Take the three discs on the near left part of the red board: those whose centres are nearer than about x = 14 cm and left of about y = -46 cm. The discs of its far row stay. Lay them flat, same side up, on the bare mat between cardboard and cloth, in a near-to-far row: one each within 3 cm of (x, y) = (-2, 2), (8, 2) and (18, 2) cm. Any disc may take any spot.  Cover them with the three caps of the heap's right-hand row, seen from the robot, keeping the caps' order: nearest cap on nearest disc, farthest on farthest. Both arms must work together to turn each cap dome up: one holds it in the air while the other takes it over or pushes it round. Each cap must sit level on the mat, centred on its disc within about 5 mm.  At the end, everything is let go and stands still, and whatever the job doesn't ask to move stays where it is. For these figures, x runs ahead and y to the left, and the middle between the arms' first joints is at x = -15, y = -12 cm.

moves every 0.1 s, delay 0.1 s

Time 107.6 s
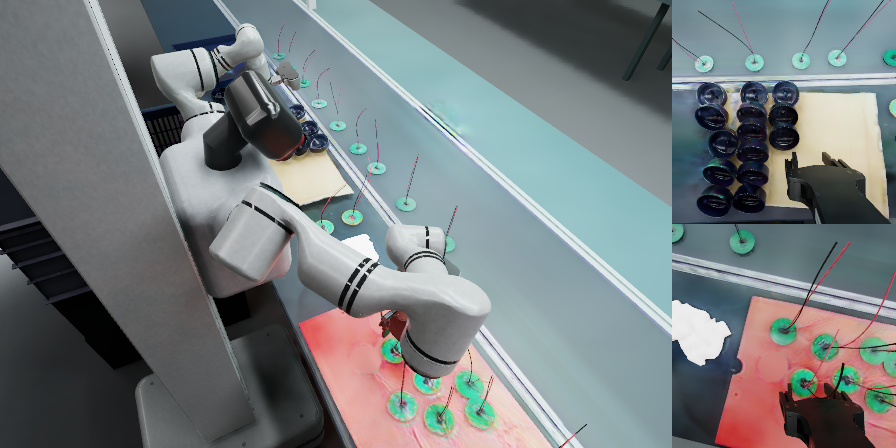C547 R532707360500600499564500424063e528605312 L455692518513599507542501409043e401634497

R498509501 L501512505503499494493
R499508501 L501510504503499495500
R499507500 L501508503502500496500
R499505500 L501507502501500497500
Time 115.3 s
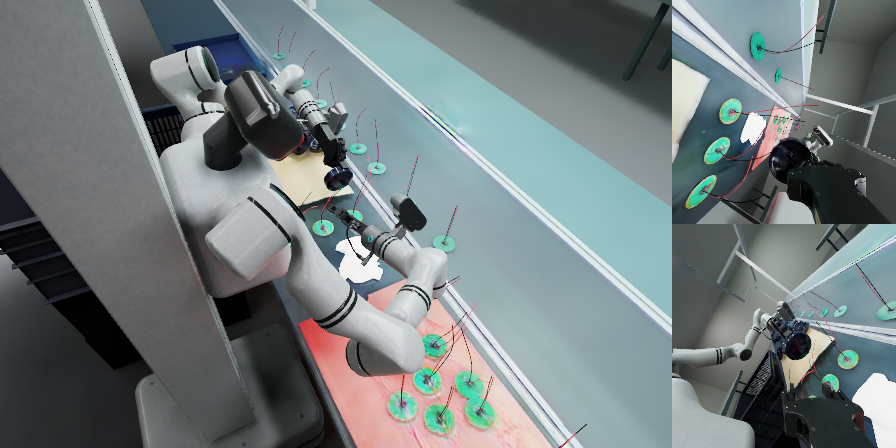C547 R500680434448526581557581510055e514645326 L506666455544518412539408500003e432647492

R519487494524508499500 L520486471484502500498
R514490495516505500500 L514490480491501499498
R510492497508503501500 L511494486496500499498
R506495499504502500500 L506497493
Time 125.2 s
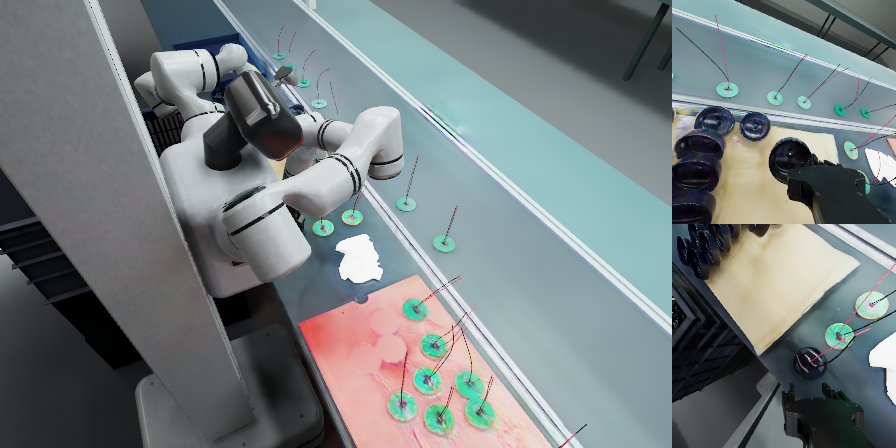C547 R467698435474596507592527472055e520605391 L479689510554583490540464416004e392635490

R527484498516500521500 L523481457474504501497
R527486497516503520500 L523482456473504501497
R526487495516505519500 L524481456473504501497
R526488495517507517500 L523481455473504501497
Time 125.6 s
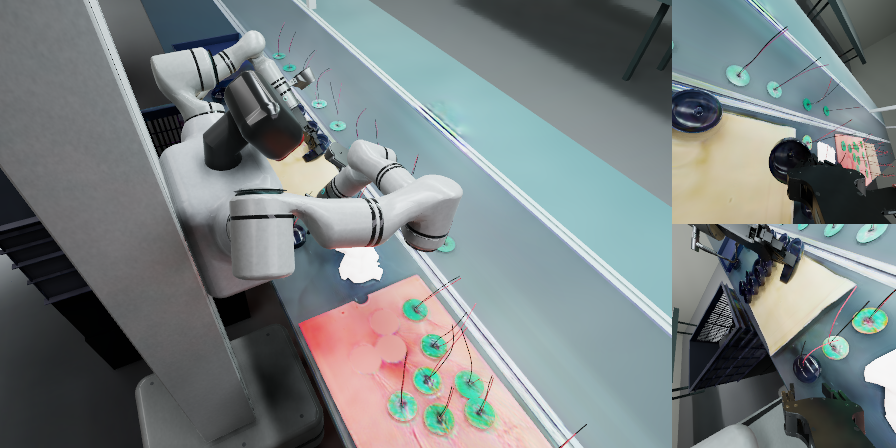C547 R477691435447580528580558487055e534616362 L489682492552573456538434435004e404635498

R526489495517508516500 L523481454473504501497
R526488495517509515500 L523481455473503501497
R525488495518511514500 L523481455473503501497
R524488495520512511500e468536462 L523481454473504501497
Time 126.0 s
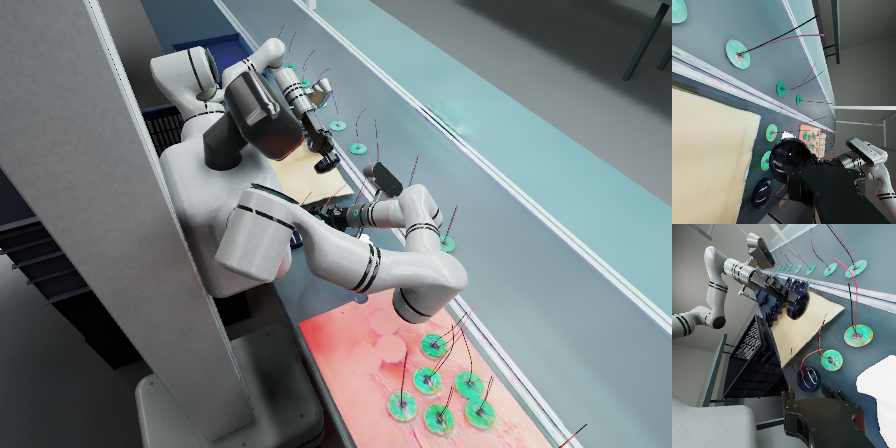C547 R488685434436555553565576500055e530630340 L498674474549551429537414464004e417639500

R523488496521513510500 L523481454473504501497
R522487496522513508500 L522481455472504501497
R523486497523514506500 L522481455472504501497
R522487497524514504500 L519483460478503501497
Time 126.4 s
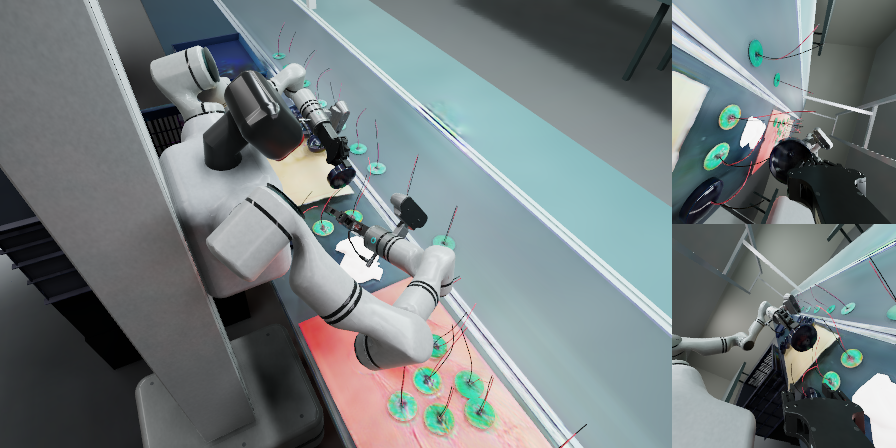C547 R499680432443527578559579516055e517643328 L508666457545519413537407499004e430644495

R520488497523513502500 L515486466483503501497
R514490498515508502500 L511491477489501501497
R510491499508504502500 L507494483495501500497
R506494500504502500500 L504497491
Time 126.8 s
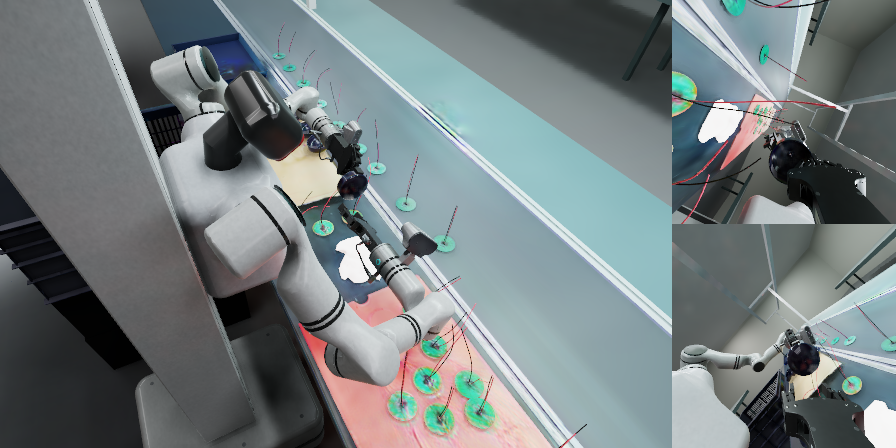C547 R508676431456503590561575527055e507650327 L514661445543501409538409517004e438648489

R501498501 L501499496
hold
hold
hold
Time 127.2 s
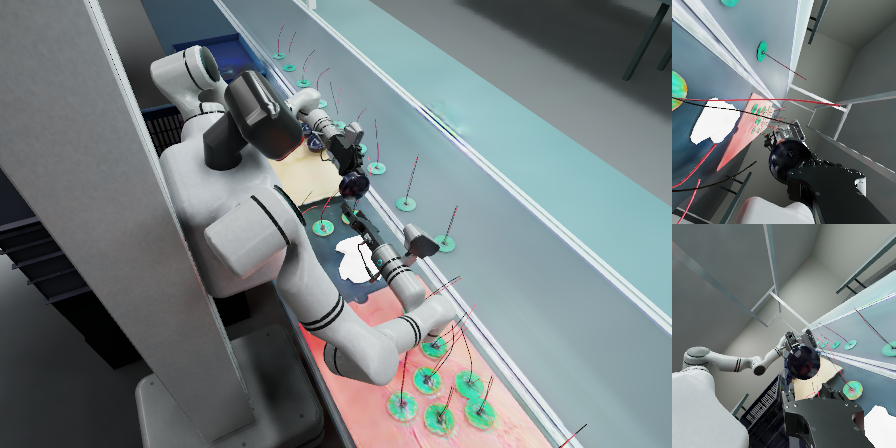C547 R508675431457501590561574528055e507651328 L514660444542500409538409518004e438649489

hold
R497501509502499496507
R495502518503499491507
R492501524503499490505
R490500525503499491500
R491498521502499495500
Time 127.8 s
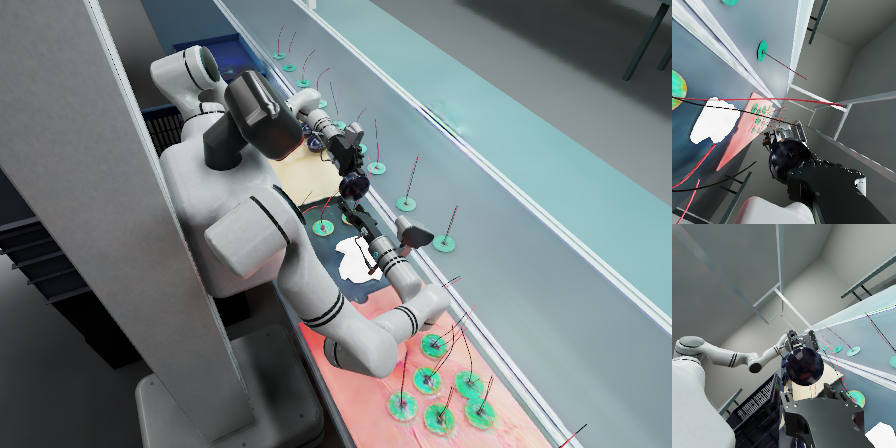C547 R507676438457502590569565531062e507652332 L514660443542500409538409518004e438649488

R494496516
R498495510
R500494506
R501495503
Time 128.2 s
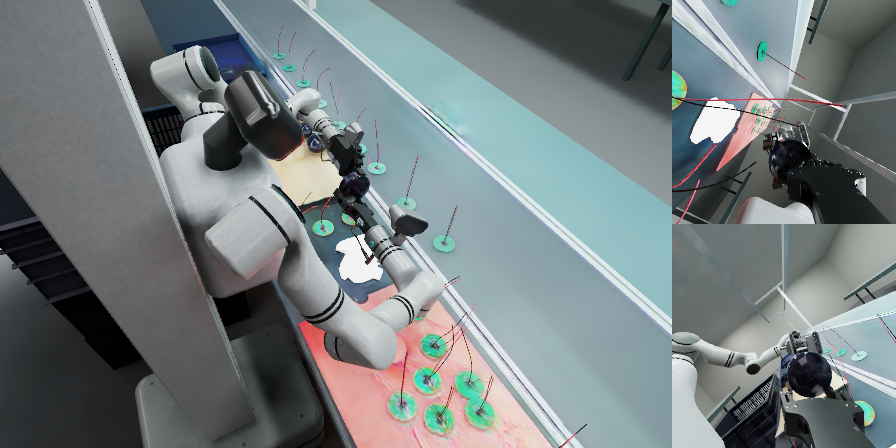C547 R505674444456502590570563532062e507653335 L514660443542500409538409518004e438649488

R502496502
R502497501
R502497501
R502497501500500500488
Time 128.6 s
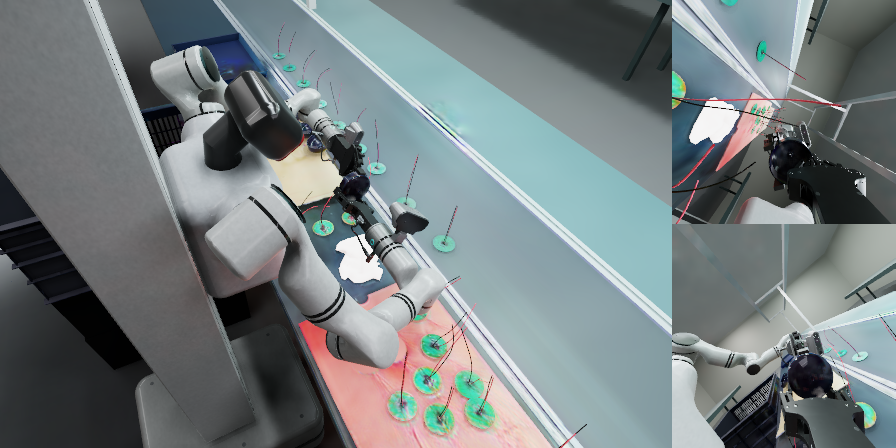C547 R505674444456503590570563533062e508652335 L514660443542499409538409518004e438649488

R502497501500500500488
R501497501501500500489
R501497501501500500490
R501497501501500500490
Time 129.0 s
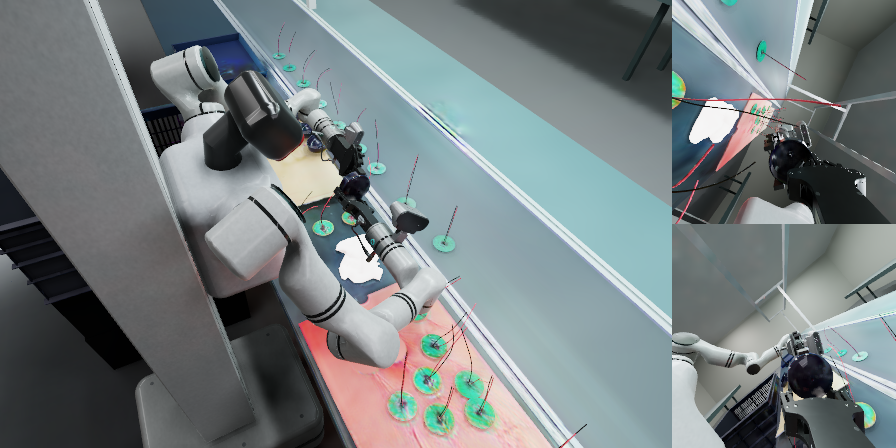C547 R505674444456503590570563533061e508652335 L514660443543499409538409519004e438649488

R499500500 L499501500500500500514
R498503499 L499501500501500500512
R497502499 L499501500501500500509
R497504499 L501500500
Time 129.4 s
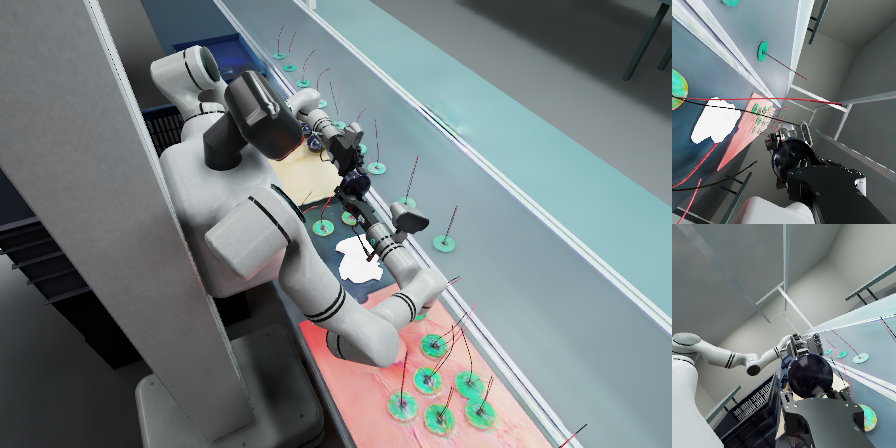C547 R506673445456502590571562533061e508653335 L514660443542500409538409518014e438649488

R497504499
R497504498
R497503498
R497504498
R497503499
R498503499
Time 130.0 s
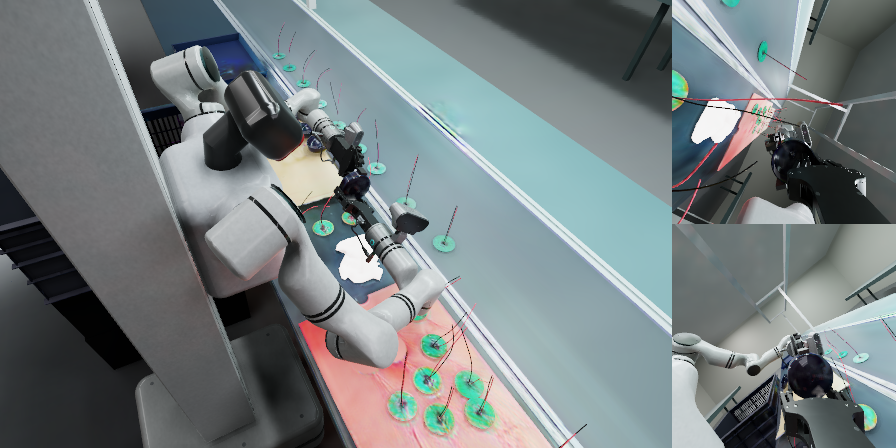C547 R505673444456502590571562533061e507653335 L514661443542500409538409518014e438649488

hold
hold
hold
R501500498 L498500504500500500512
R502500496 L496500508500500500512
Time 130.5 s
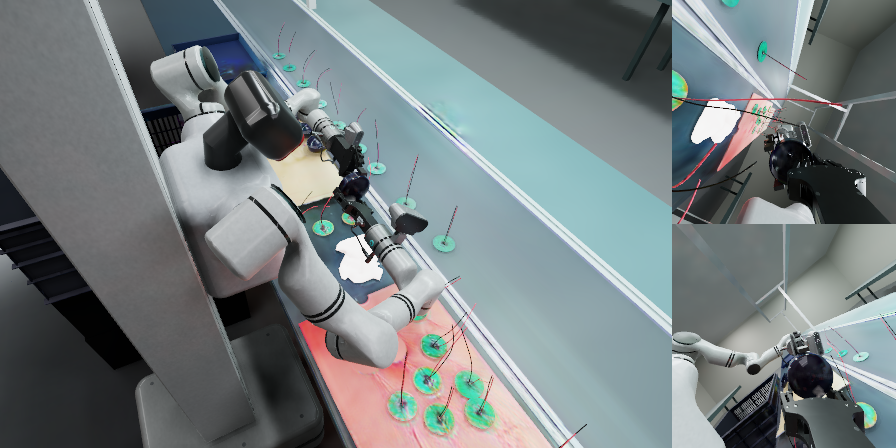C547 R505674444456502590570563533061e508652335 L514661444542500409538409518016e438649489

R503503492492499503490 L490501523502501501507
R503506489485499506490 L486501535505502502500
R499512491478498505490 L486506543513505504500
R495517495473497505490 L486512546521507506500
